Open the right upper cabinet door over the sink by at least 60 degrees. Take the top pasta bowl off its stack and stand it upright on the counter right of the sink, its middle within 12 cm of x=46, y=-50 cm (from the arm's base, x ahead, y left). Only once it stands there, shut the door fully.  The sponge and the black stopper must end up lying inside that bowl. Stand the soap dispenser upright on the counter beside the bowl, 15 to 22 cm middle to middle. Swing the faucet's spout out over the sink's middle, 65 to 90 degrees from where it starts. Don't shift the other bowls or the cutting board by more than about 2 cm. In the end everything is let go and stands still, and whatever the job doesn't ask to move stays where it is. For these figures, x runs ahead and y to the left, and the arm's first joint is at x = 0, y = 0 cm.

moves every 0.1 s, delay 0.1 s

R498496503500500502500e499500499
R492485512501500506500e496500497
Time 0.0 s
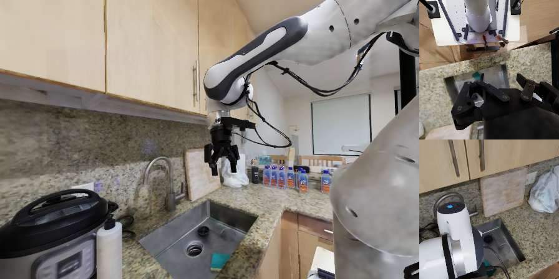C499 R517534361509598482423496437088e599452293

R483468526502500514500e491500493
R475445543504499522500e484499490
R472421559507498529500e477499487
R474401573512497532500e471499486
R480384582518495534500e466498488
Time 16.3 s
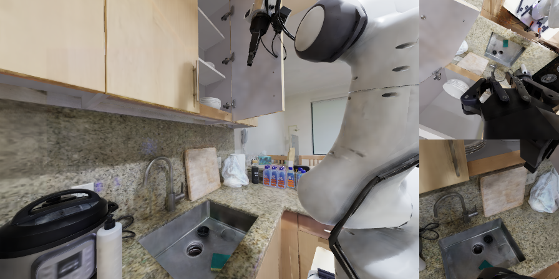C499 R548415401479591536473531409037e578448314

R484506540512488495500
R486506537511489495500
R486507538512489495500
R485508540513488495500
R486508537512489496500
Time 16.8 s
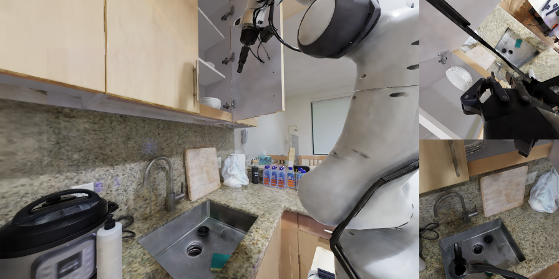C499 R540416416478585548490547412037e577448311

R485508538512489495495
R485508540512489495495
R486507537511490495500
R485507539512489496500
R484507541512488496500
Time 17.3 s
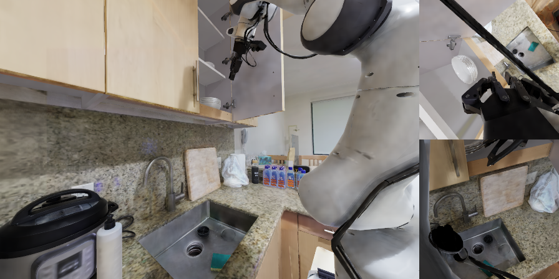C499 R533418430475578557506560420032e576448310

R486506539511489496500
R486506539511489496500
R486505538510490496500
R487505536509491497500
R489505532508492498500
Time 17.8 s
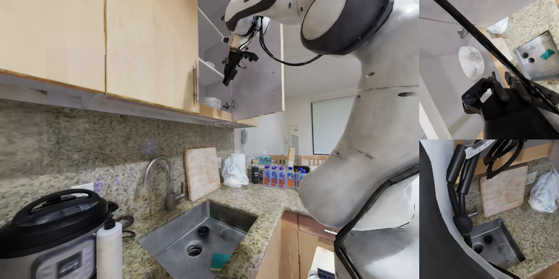C499 R526420442470571564520570432032e576448310

R493503525505495499500
R495502521504496500500
R495501519504496500500
R495501519503496500500
R495502518503497500500
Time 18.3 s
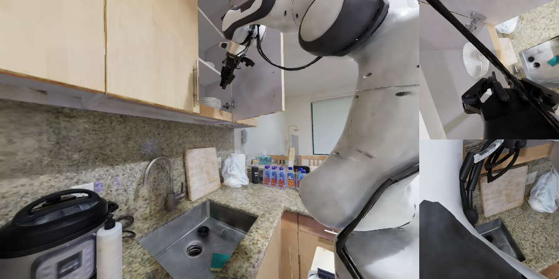C499 R524421447468567567527574439032e576448312

R496502518502497501500
R496502518502497501500
R496502518502497501500
R496501516502498501500
R497501513
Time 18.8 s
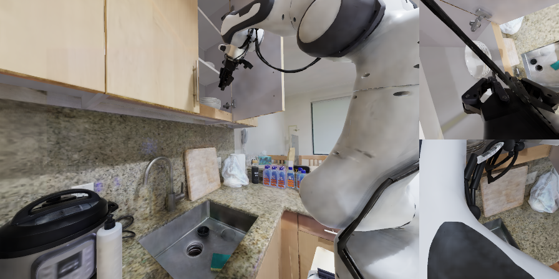C499 R522421451467565569530576442032e576448313

R499501511
R500501509
R501500509
R501501509
R501501508
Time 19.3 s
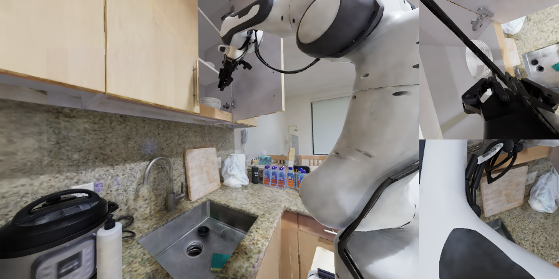C499 R522421452467564569530577443032e576448314

R501500507
R501498504
R500497501
R499496500
R499496499
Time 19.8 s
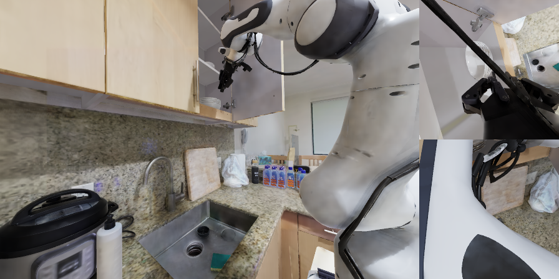C499 R522422454466564569529577443032e576448315

R500498499
hold
hold
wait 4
R495499510
R490498522
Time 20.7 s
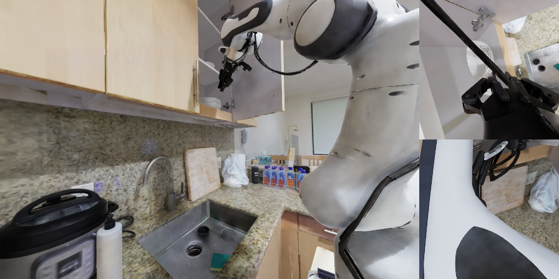C499 R522421454466564569529577443032e575448317

R484497535
R480496543
R479497546
R480496543
R484495534500503501500
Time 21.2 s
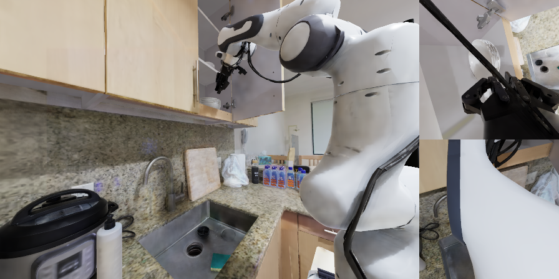C499 R516422466464565568531576443032e573450329

R486499526500503501500
R489502518500503501500
R491503511500503501500
R493505506500504501500
R494505504500504501500
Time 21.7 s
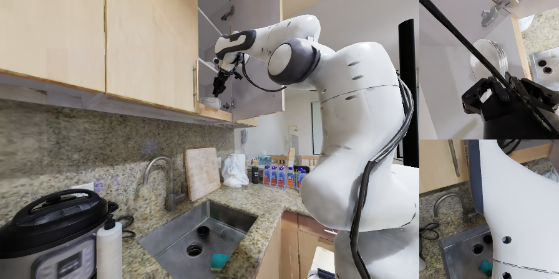C499 R513424474464565567531576443032e571452339

R494505503501504501500
R494507503501504501500
R494508504501504501500
R494509504502504501500
R494508503502503501500
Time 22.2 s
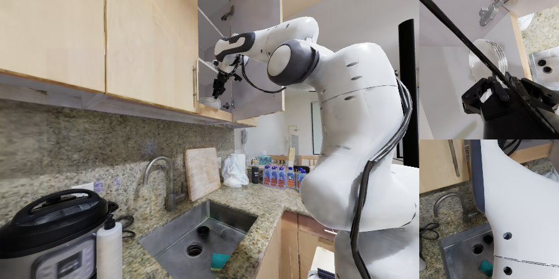C499 R513426475464566566531575442032e571453340

R494506501502503501500
R495504499502503500500
R496501497502503500500
R496500496502503500500
R497500496502503500469
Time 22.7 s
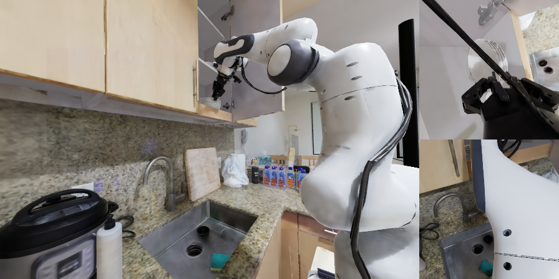C499 R512428476464565566531576442032e571452339

R497500496502503500469
R498501496501503500472
R499501497500503500482
R499501499500502500491
R500501500500501500494
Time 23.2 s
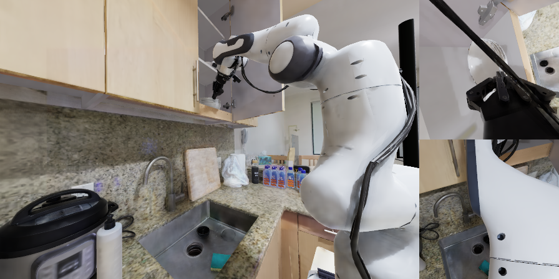C499 R512428475466564568529576443007e571452338

R500501500500500500494
R500501500500500500494
hold
hold
hold
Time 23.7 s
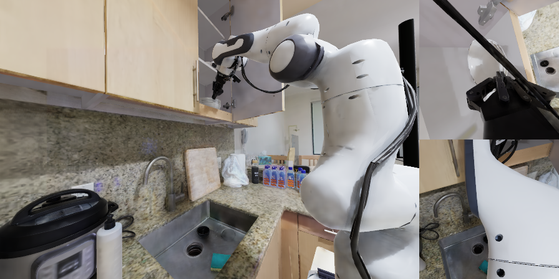C499 R511428475466564569529577443007e571452337

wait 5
R501491499501500501494
R502482498
R502472498506500503494
R502461498510500505494
R507455489512500506494
R512454479512500507494
R518463466508499505494
R523472457505499503494
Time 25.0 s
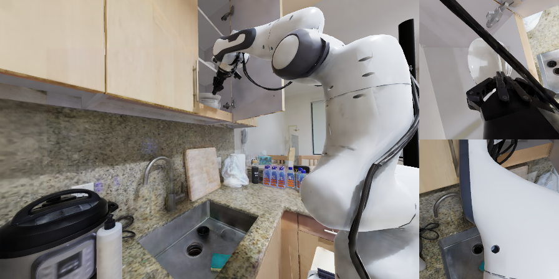C499 R513418471464557574524582449007e572450331

R522479460504499501494
R524486459502498499494
R524492458499498498494
R526495455497497498494
R521493464498497498494
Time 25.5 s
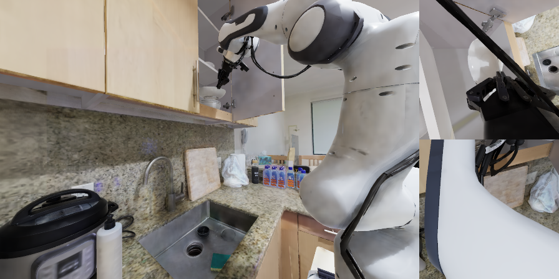C499 R521416457465559573524581446007e575448317

R523496464498497498494
R524500464497496497494
R527504462495496496494
R522500469497496497494
R524507469495496497494
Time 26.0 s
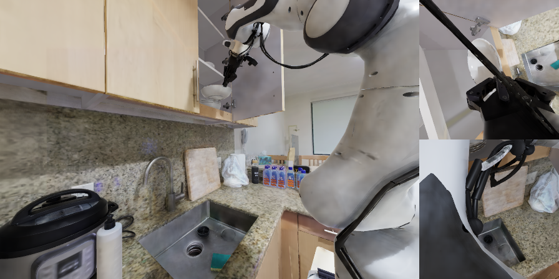C499 R529418444467565569527576441006e577448307

R525515470494495496494
R528522469492495495494
R523516475494495496495
R523517475494495496495
R523519475493495496495
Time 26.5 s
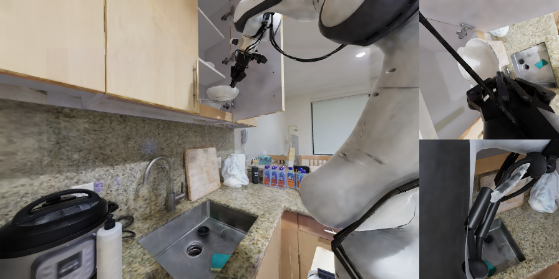C499 R539426435470573562532568434006e579449300

R526521474492495496495
R521512479495495498495
R521512479496495498495
R520514478496494497495
R521519476495494496495
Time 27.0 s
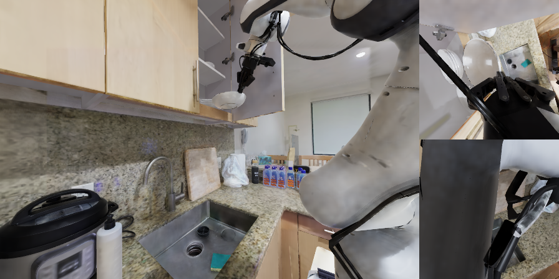C499 R547438427473582551537558427006e580450295

R517513481497495497495
R509518488498494497495
R502524494498494497495
R497531497497493497495
R496522499499494498495
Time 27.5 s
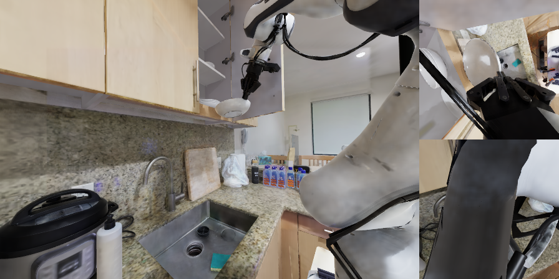C499 R551451422475587542542549423006e581451291

R489519506501494499495
R481516512504494499495
R475518516504494500495
R477512514505495500495
R476513516504494501495
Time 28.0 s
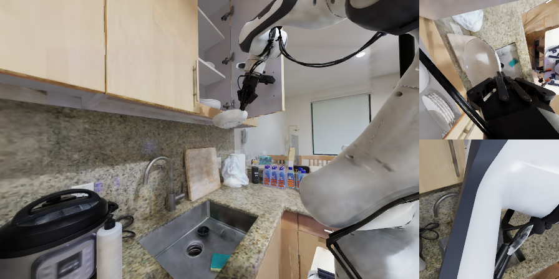C499 R545464424476589538546545423006e580451290

R475514518504494501495
R471517521504494501495
R475511520504494502495
R473513521504494502495
R472514523504495502495
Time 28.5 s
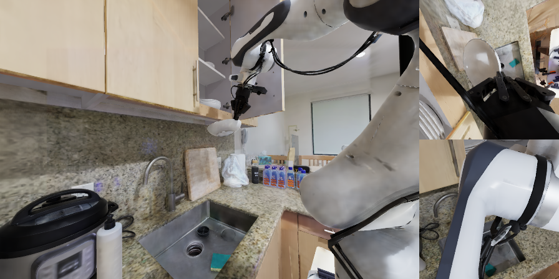C499 R538475428476590537549544425006e580450292

R469517524503494503495
R473511521503495503495
R475513522503495503495
R476515524503496503495
R475520525503496503495
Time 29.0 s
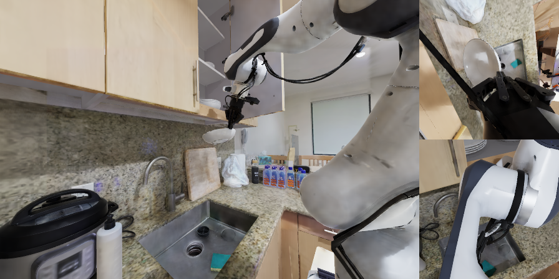C499 R531487433476590536551543426006e579450296

R478514522503496503495
R481517522503498503495
R484519524503499504495
R486523525504500504495
R488516522503500504495
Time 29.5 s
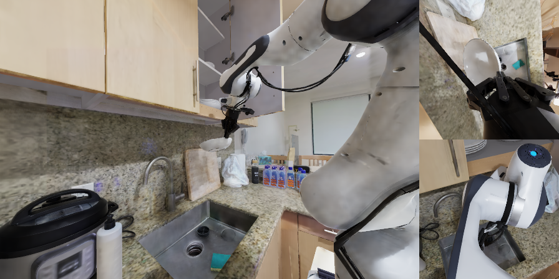C499 R527501439477590536552543426006e577449301

R493518522503501504495
R498519522503503504495
R502523524504504504495
R502516521504504503495
R508516521503506503495
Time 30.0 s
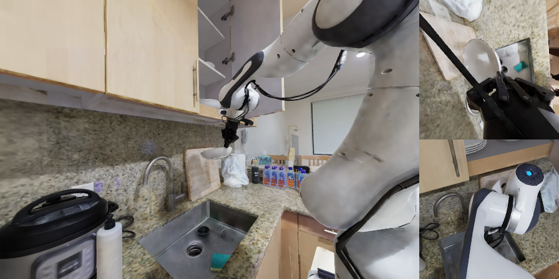C499 R528514444477590537549543425006e577448305

R513516521504507503495
R518519523504508503495
R515513520504507503495
R518513519504508503495
R522512519504509503495
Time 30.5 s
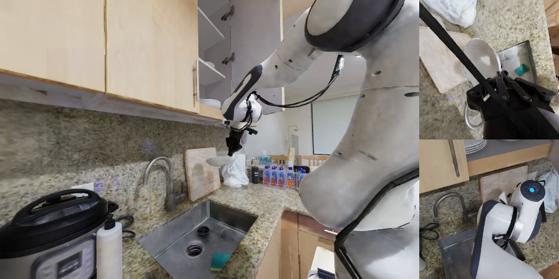C499 R535526447480590539542544421006e576448308

R527515520505510502495
R522509518504508502495
R524510519504508502495
R526511519504509502495
R531513521505510502495
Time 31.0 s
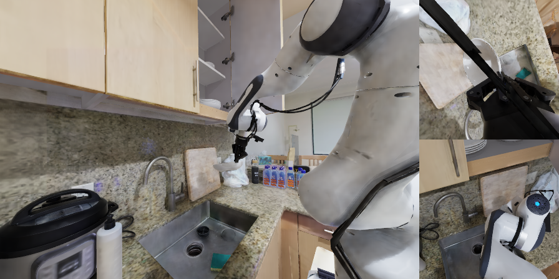C499 R545536450484589542533545417006e576448311

R526509519505508501495
R527510519504508501495
R528511520504509501495
R532514522505510501495
R527509521505508500495
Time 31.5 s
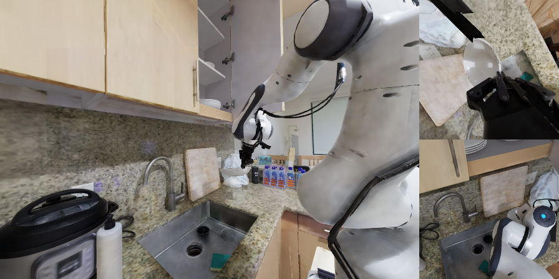C499 R556546452488589545523546414006e576448315

R529511521504508500495
R530512521504509500495
R534515522505510500495
R528510521505508500495
R529512521505508500495
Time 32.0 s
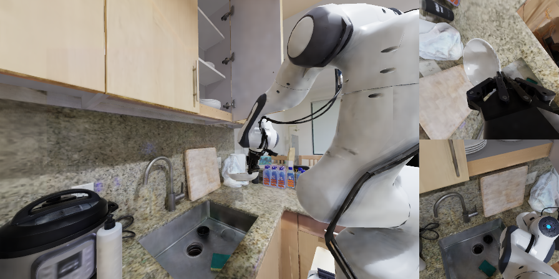C499 R567555455493588547514547413006e577448321

R530514522505509500495
R534516523505510500495
R528512522504508500495
R527516522505507500495
R525519522506506500495
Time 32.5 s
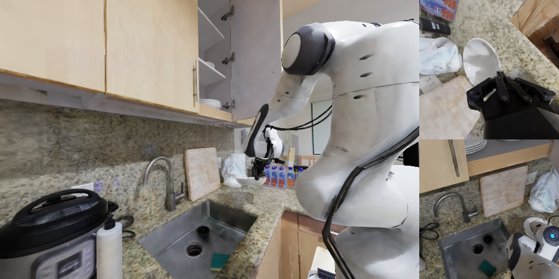C499 R578565457498588548504548412006e578449329

R526525522507506500495
R520517520506505500495
R516521519506503500495
R512524519508502500495
R511526519509501500495
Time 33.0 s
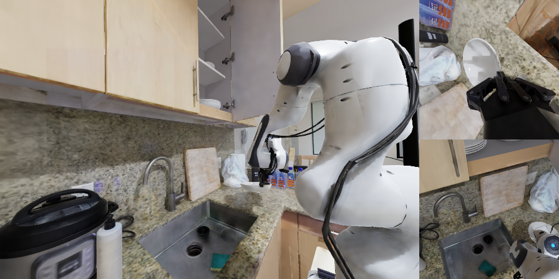C499 R584577459500586551498551414006e581452340

R508533517509499499495
R507534517509498499495
R506527517509498499495
R504521518507498499495
R504515518506498498495
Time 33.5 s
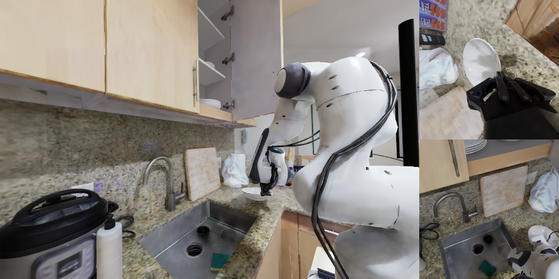C499 R586592458500583556497556417006e586458352

R503505519505497498495
R503502520505497498495
R503502521505497498495
R503504520504498498495
R503504519504498498495
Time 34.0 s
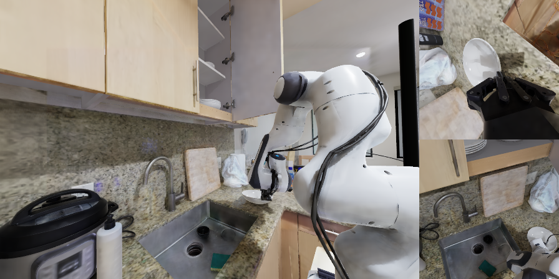C499 R586596459500581558498558419005e588461358

R503505518503498499495
R503506517503498499495
R503508517502498499495
R503509517502498498495
R503508517502497498495
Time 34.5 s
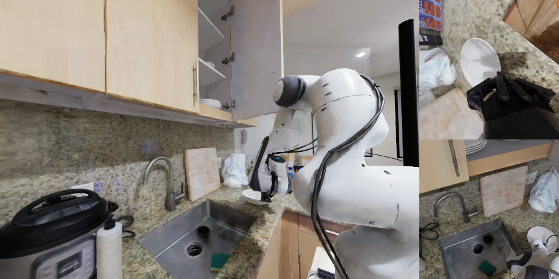C499 R585598459500581558497558419005e588463360

R503506516502498498496
R503504516502498498496
R503503515502498498526
R504502515502498498526
R504503515502498498523
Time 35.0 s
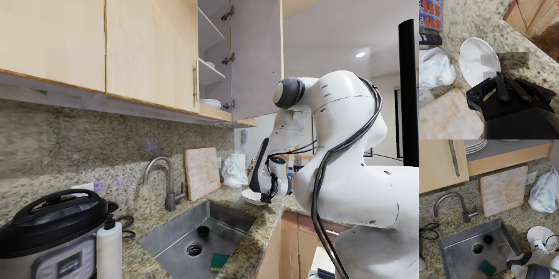C499 R585599459500581559498559419017e589464362

R504503514502498498514
R503503512
R502503508
R500501504
R500500501
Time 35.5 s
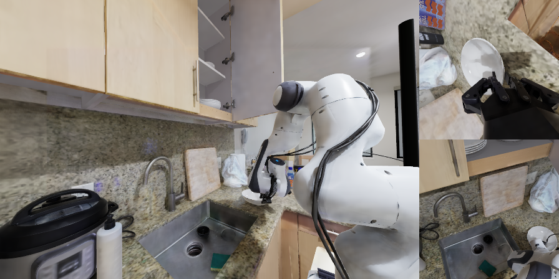C499 R586600463500580560500560420031e589466364

hold
R500498499
R500498498
R500498498
R500498498
R500498498
R500498498
R500498498
R500498498
R500498498
R500498498
R500498498
R500499498
R500500498
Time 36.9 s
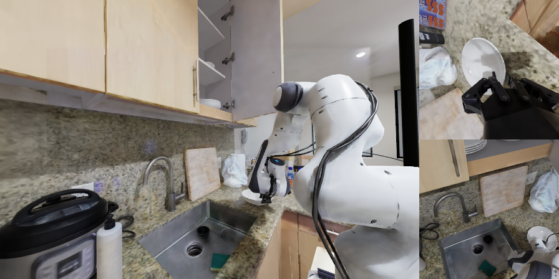C499 R586600463500580561500561420031e589466364

R500500498
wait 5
R500487490
R500474479499500501500
R500463462492503501500
R501457448485505502500
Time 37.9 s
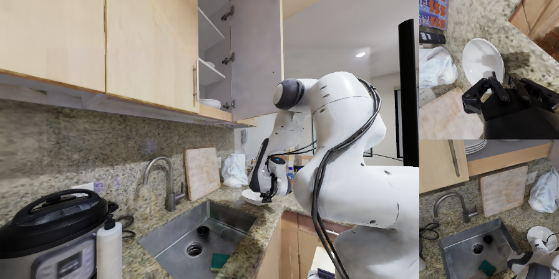C499 R587596460500580559500559420031e587462357

R501459443480508502500
R501461442478510502500
R500473456484508502500
R501478457484508502500
R503483457481509502500
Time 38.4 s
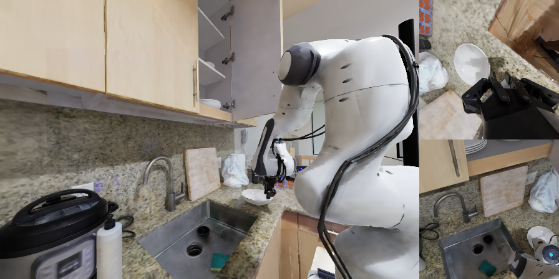C499 R587584442502592539493539408031e581451334

R502488467484507502500
R504483468485507501500
R507480467484507502500
R507481471485506502500
R514472468483507503500
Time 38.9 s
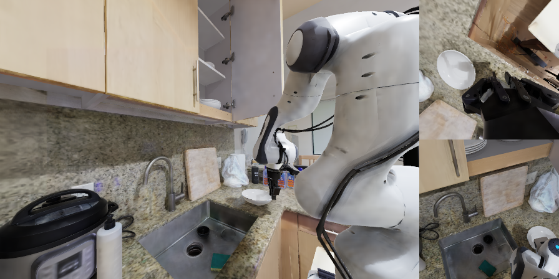C499 R589579427502598517484518403031e579448321

R520465462481509504500
R531457462483509506500
R540450464486509507500
R547448472493506509500
R552448479497503510500
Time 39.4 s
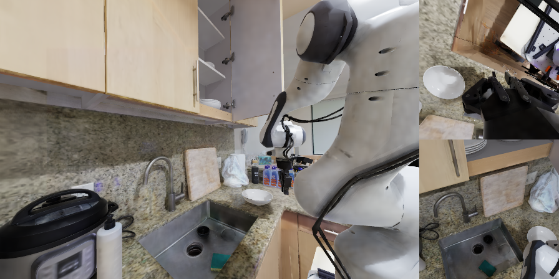C499 R601565412497600497473496404031e578448309

R555449487503501511500
R555450494507499511500
R554447499509499512500
R552445502510498512500
R545438506510498513500
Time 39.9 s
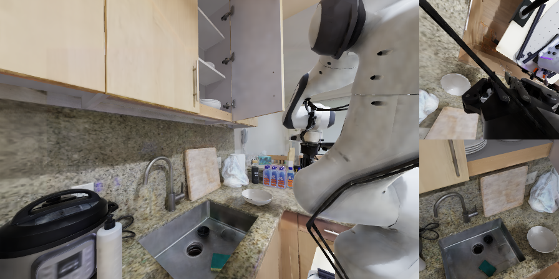C499 R624545406484598506471501404031e580449301

R540433509509498514500
R529427513508498515500
R522424517507498515500
R512423521506497514500
R505424525505497514500
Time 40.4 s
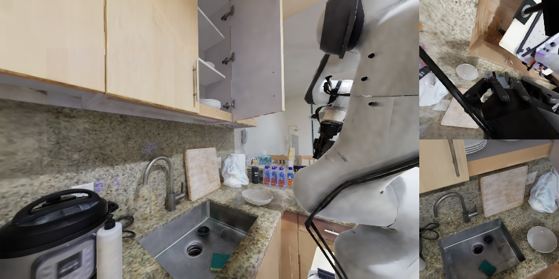C499 R631520406468593516470506405031e582449300

R497426528503497514500
R491427529502497514500
R489428530501497514500
R487428531500498514500
R487427531500499513500
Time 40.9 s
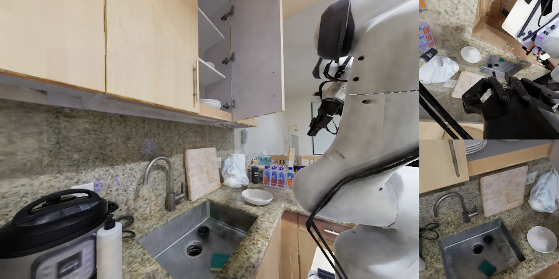C499 R625492410452585520471507404031e585448306

R487427531500500513500
R487426531499500513500
R487426531499500513500
R488427532499499512505
R489428532499499511505
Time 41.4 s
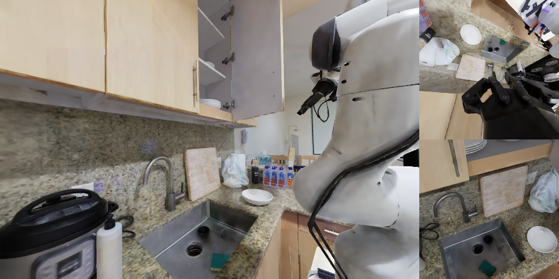C499 R617463416436573523471504405032e590448316

R489430532499499510500
R489431532499499510500
R493441530498499508500
R496451528498499505500
R503475524497499501500
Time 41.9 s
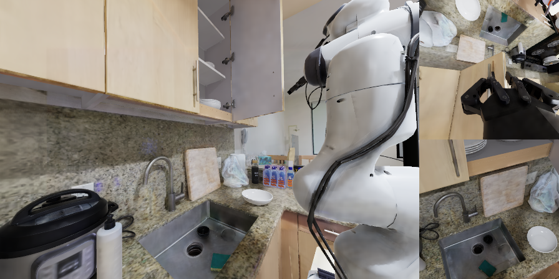C499 R608435421424560525471502404036e596451330

R507493520497500498500
R509504517497500497500
R508506514497500497500
R507505511498500498500
R507504511
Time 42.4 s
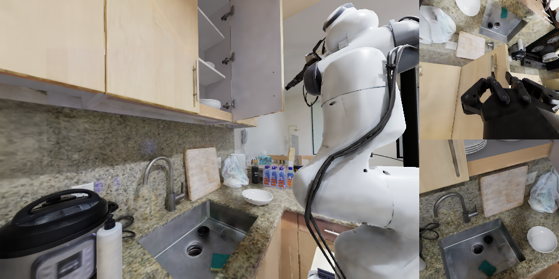C499 R609432424424560523471500404036e601454337

R506504510
R504503509
R501501506
R499498502
R498496499
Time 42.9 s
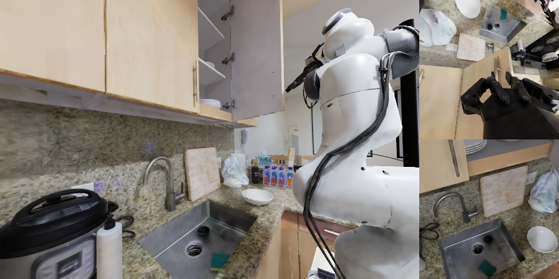C499 R610434427424561522471499404036e604456340

R499496498
R500498498
hold
hold
hold
